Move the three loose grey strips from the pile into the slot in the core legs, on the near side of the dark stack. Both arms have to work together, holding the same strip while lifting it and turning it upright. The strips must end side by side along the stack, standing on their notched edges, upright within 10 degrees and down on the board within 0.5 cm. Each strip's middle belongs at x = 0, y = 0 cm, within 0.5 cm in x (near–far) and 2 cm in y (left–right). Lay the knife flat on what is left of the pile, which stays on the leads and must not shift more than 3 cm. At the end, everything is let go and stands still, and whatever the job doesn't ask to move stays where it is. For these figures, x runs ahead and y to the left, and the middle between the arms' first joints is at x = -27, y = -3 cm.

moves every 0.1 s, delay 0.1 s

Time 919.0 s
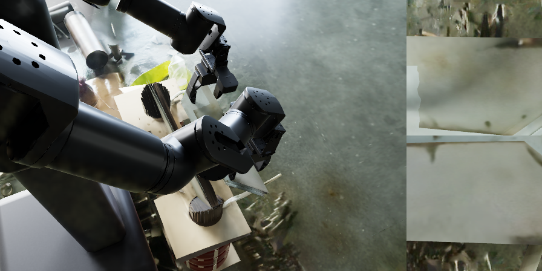C557 R529737372485598491591517538075e492627325 L501739440486599491409484461075e441627441

R495501497500500500490 L492502497500500501489
R497500497500500499485 L493501498500500500485
R498499498501499498488 L495501499501501498488
R499498499501499497484 L497499499501501497484
R500497499501500497486e505499488 L498499500502500497488
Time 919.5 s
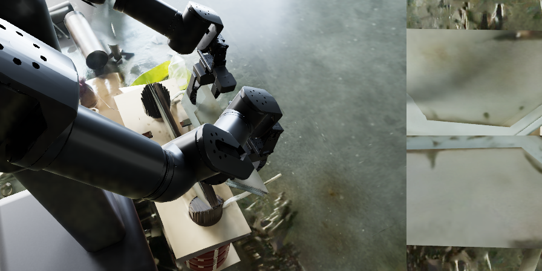C557 R528735372486599492591516538063e492627322 L500737439487599491409485461061e438628443

R500496499501500497482e505498488 L498498500502500497484
R501495499501498496485 L498497500502500497486
R500496499501499496483 L498496500501500497483
R500496498501499497486 L498496500501501497486
R499495498501499497483 L498496501502501497483
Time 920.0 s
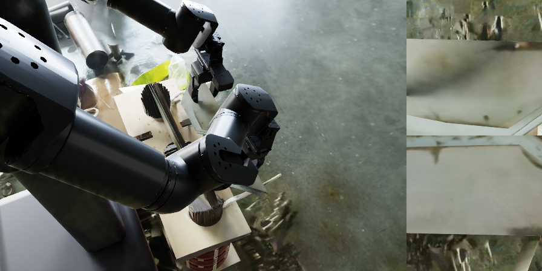C557 R529732372492600495592510539048e494627316 L501734439493600494409491461048e433629448

R499494498501500496486 L498495501502500497486
R499494498501500496483 L497494500502500497482
R498493498501499497485 L497494500502500497485
R498493498501499497483 L496494500501500497482
R498493498501500497485 L496493500501500497485e492497510
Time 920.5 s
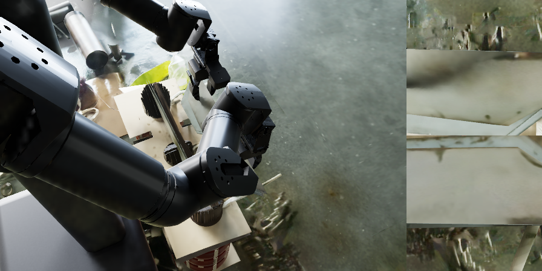C557 R529728372498600497592503539033e494627311 L501730439499600497408497460033e428629451

R496492497501500498482 L495492499501500498481e493496510
R494490496500500499484 L495490499501501499483
R491489495500499499483 L492489498501501499482
R489489495500499499486 L489488497501500500485
R485489493500500500489 L485489495500500500488
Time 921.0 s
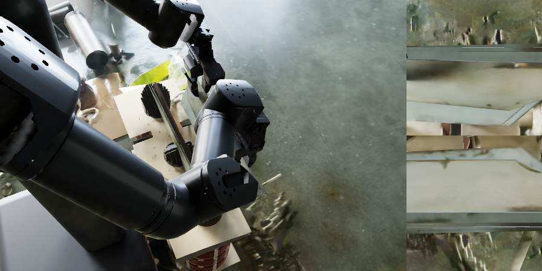C557 R526723371500600498592500539017e494627305 L498725438501600498408500460018e424627456

R482490491500500500492 L482490493500501500491
R481489491 L481489493
R481488492 L481488492
R487491495 L486491494
R492494496 L491495496
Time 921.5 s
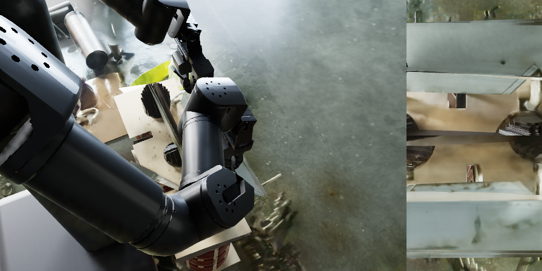C557 R518716368501600498592500539004e494627299 L491718435502600498408501461003e418626460

R497497497500499500496 L494499499500500500496
R499499498 L496501500
R499493498 L497494501
R498486498 L498487502
R499490500 L499490503
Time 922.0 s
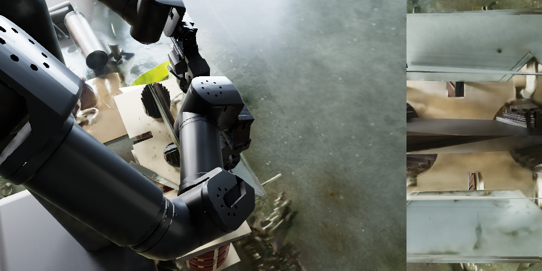C557 R517714367500600498592500539002e495626297 L488716434501600497408500461002e416626462

R500497500 L500497504
L499500503
L499500503
L499500503
L499500503
L500500503
L500500503
L500500502
L500500502
R494487498 L494485501
R488474497 L487470499
R482476494 L481472496501500500499
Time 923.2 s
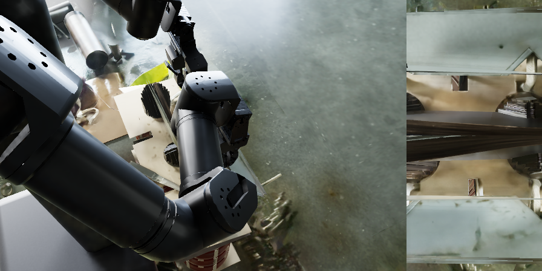C557 R515708367500600499592501540002e496625295 L486710434501600497408500461002e415624464

R476484490 L475479491
R480492491500500501499 L479488492501500500499
R479498490e491506489 L477495491
R472501487501500500499e486509487 L470498488501500501499
R468504486 L467500487
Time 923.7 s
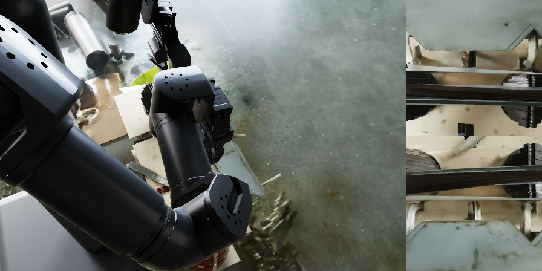C557 R504701364501600500592499540002e495624291 L475702430501600500408501461002e409621468

R472511488 L470508489501499501499
R474519490501500501499 L470515490
R481529492e472518490 L479527493e480515488
R492532495 L491531497e484516485
R498526496 L496526498
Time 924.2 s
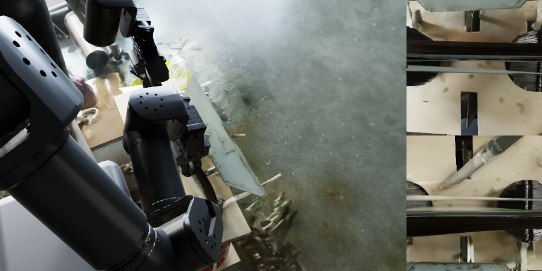C557 R492710360500600502591499541002e486630286 L463709426501600501408501460002e402624466

R503520499 L501520500
R508517501 L506517503
R508515501 L506514503
R505509500e491506502 L503509502
R505507500e491506502 L503507502
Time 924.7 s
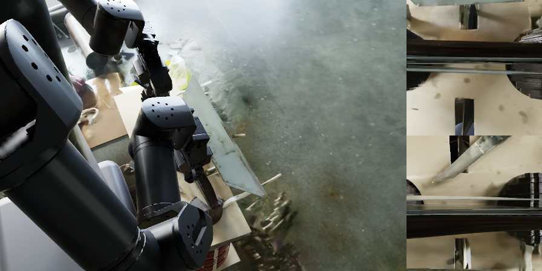C557 R494718360500600502591500541002e481633287 L464718427500600501408501460002e401628462

R505508500 L505507502
R506507500 L505506502
R505506500 L504505501
R505506499 L503505501
R503507499 L502507501
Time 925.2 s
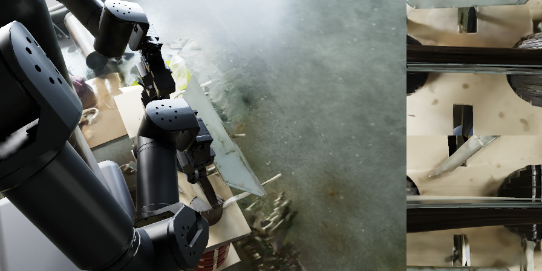C557 R495721361499600502591500541002e479635288 L466721428500600501408500460002e402629461

R502508499 L501508500
R502506498 L501505500
R502503498 L501502500
R502502498
R502501498
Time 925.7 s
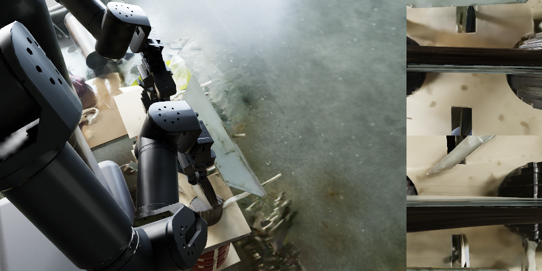C557 R496723361499600502591500541002e478635288 L466723428500600501408500460002e402629460

R502501498
R502501498
R502501498
R502501498
R502501498
R501501498 L500501500
R499501497 L499501499
R500501497500501499523 L499501499500500499523
R501501498500500499523 L499500500500500499523
R501501500500500499518 L499500498500500500518
R501500501500500499507 L499500494499500500507
L498501492
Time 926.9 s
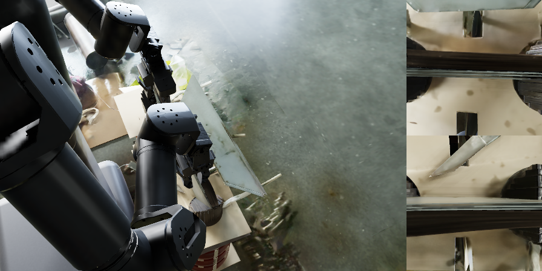C557 R495724360500600501591500540022e478635288 L466723430501600503409502459022e401629461

L499501492
L499501494
L499500497
R497497503500500500508 L501500500499500501523
R493494504500500500508 L503499503498500501523
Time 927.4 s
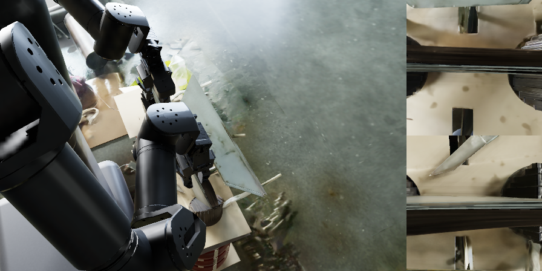C557 R495724360500600501592499540024e478635288 L466723428501600501408501460026e401629460

R483490508501494502512 L505501509499500500537
R475488509501488503509 L505503515500500500527
R474492510500484504500 L503512515501499500523
R474497511500483504496 L502519513501499499512
R476502512501484504493 L500523507
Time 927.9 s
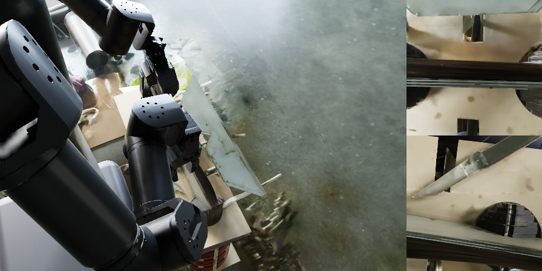C557 R485720365496600501583503555037e480634289 L468726432501600500408501460067e401629461

R474505513501483504494 L501525505
R474511511500484504500 L504517504501500501485
R474515511500485504500 L505509504501500501485
R477516509500487504505 L506502504500500500481
R481515507500489503506 L505499504500500500488
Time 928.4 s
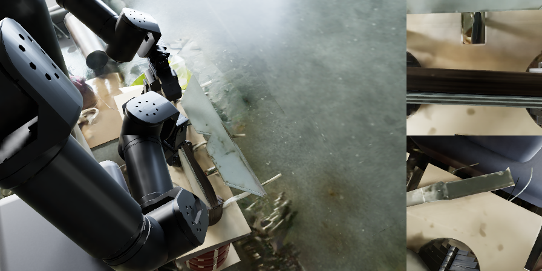C557 R472724371488599501563507577031e481635293 L469734434500600500408500460058e403631458

R485513505500492502500 L504499503500500500493
R491508502499496501500 L503499503
R493507501499496501507 L503499503
R493507502500495501506 L503499503
R492507502500496501505 L503499503
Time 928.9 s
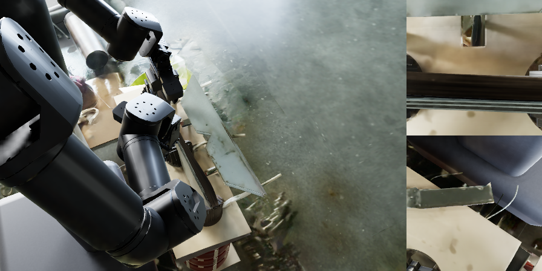C557 R466729374486599499553508584039e480636297 L470734434500600499408500460050e403631458

R493506502500497501500 L503499503
R494505502500497501500 L502499502
R495505501500497501500 L502499502
R494505501500497501500 L502500502
R494505501 L502500502
